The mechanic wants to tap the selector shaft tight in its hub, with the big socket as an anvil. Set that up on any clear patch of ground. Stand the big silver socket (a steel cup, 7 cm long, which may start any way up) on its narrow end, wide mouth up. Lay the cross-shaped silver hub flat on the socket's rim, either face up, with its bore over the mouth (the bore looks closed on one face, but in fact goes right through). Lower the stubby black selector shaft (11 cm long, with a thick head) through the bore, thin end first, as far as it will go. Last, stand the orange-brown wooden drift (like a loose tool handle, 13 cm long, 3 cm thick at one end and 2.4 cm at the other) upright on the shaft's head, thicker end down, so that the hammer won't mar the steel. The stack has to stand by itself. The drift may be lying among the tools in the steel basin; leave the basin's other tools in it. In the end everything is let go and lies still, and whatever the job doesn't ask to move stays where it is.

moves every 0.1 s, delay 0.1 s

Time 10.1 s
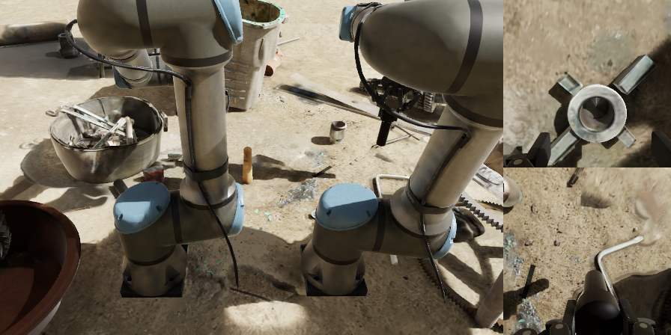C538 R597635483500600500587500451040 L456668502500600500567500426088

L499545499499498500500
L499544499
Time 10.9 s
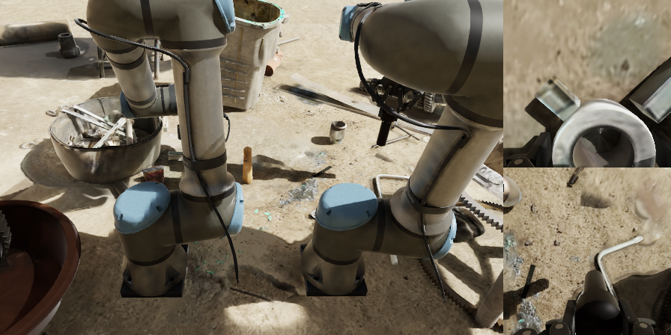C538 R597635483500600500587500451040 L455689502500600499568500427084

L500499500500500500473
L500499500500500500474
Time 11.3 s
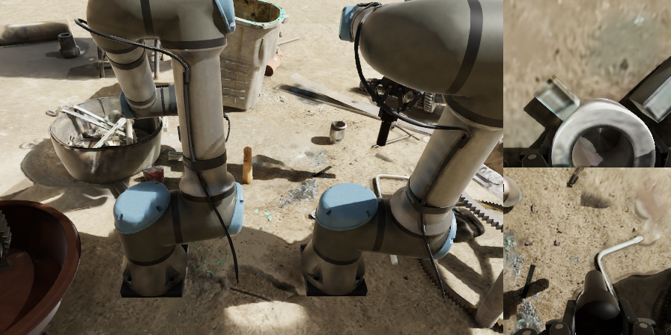C538 R597635483500600500587500451040 L455689501500600499568500427075

L500499501501500500479
hold
hold
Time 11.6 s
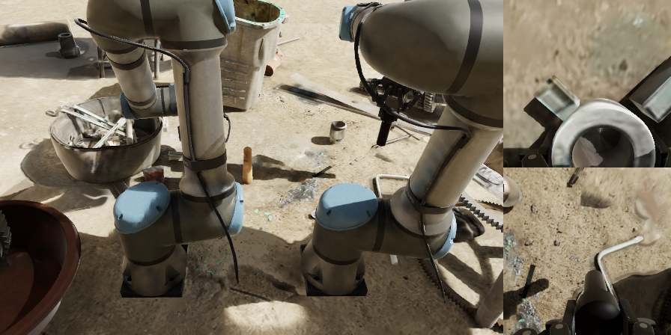C538 R597635483500600500587500451040 L456689501500600500568500427075

hold
L500490500
L500480500
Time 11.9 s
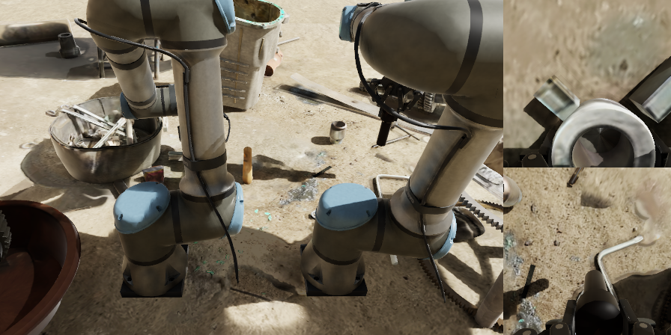C538 R597635483500600500587500451040 L455689501500600500568500427075

L508466503
L516460505500499500490
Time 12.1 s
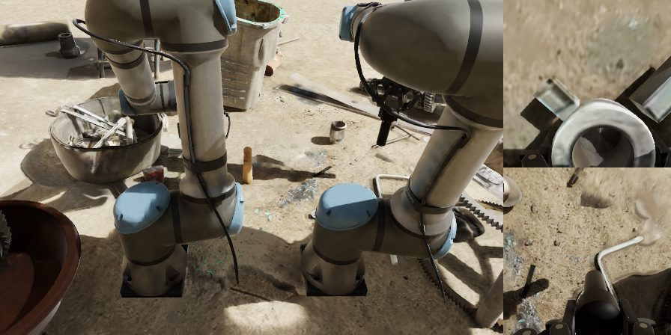C538 R597635483500600500587500451040 L456684501500600500568500427075

L536464509500497500490
L550473511500496500490
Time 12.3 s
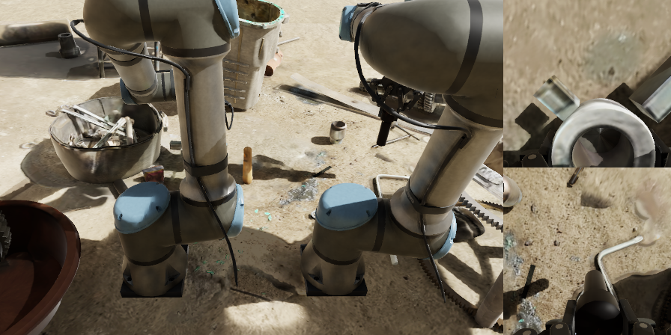C538 R597635483500600500587500451040 L459677502500600500569500428075

L565482514500495500490
L568485515500495500490
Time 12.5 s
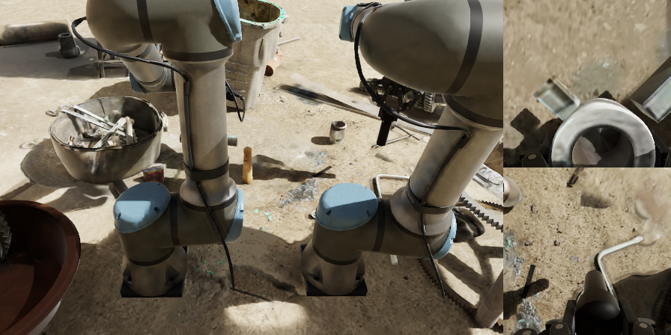C538 R597635483500600500587500451040 L469672505500600500571500430075

L570487516500495500490
L570487515500495500490
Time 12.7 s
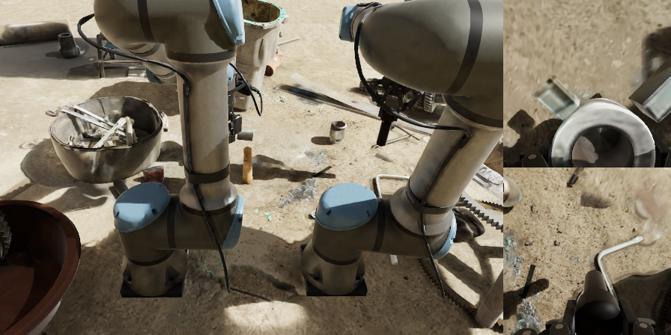C538 R597635483500600500587500451040 L482669507500600500573500432075

L570488515500495499490
L570488515499494499490
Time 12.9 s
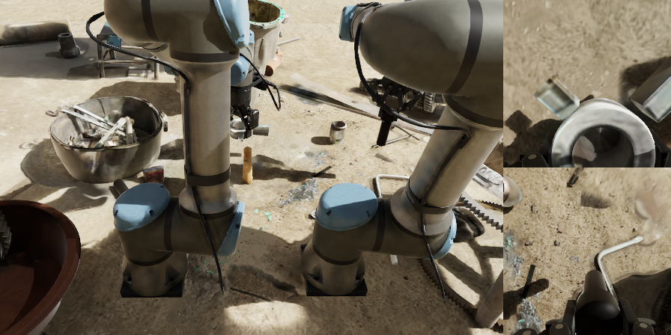C538 R597635483500600500587500451040 L495667510500600500576500435075

L570488515499495500490
L571487515500495500490
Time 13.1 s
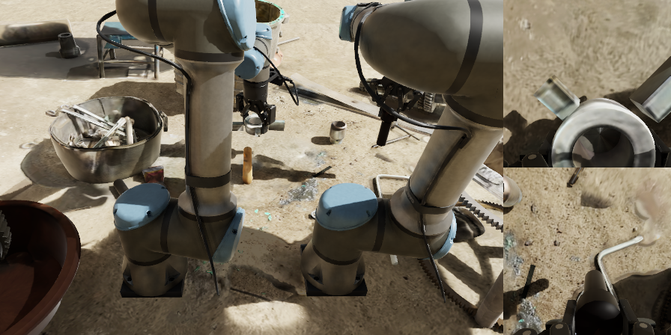C538 R597635483500600500587500451040 L507664513501600500578499437075

L570487515500495500490
L570487515500494500490
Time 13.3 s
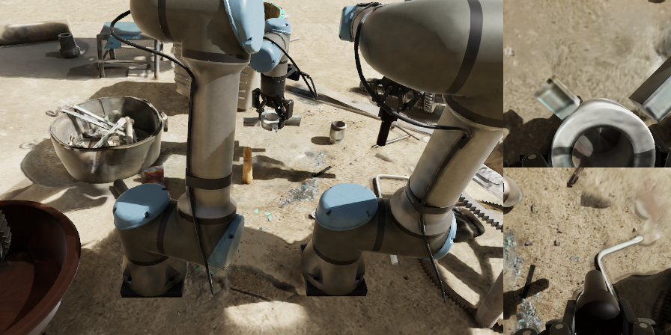C538 R597635483500600500587500451040 L520662516500600500580500440075

L570488515500495500490
L571489514500495500490
